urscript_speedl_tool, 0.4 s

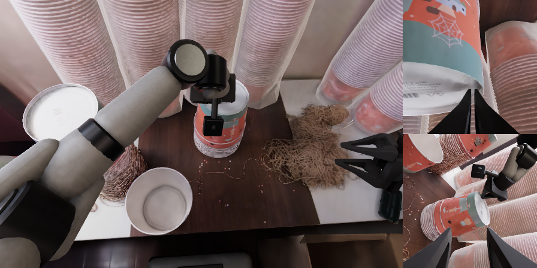R 294 383 162, -93 23 27, -6 -85 52, 37. L 28 454 359, -14 88 46, -99 -12 -7, 3. Camera 693, 3 88 47, 100 -4 0

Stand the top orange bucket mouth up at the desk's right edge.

speedl(in_tool([0.000, 0.000, 0.000, 0.00, 0.00, 0.00]), a=5) # right
rq_move(145) # right
speedl(in_tool([-0.068, 0.013, -0.133, 0.00, 0.01, 0.00]), a=5) # left
rq_move(253) # left
